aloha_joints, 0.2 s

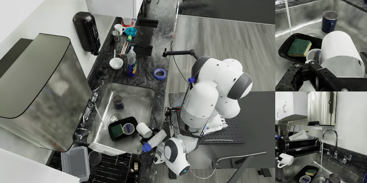R joints 17 17 26 -144 -76 106 -27, 413 104 73, 50 -74 -45, -80 -60 9, 72. Camera 469 470 1081, -1 -56 -83, -100 2 0
[0.301, 0.301, 0.452, -2.519, -1.324, 1.843, -0.470, 0.81]

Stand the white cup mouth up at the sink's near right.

[0.183, 0.135, 0.399, -2.590, -1.372, 2.063, -0.532, 0.36]
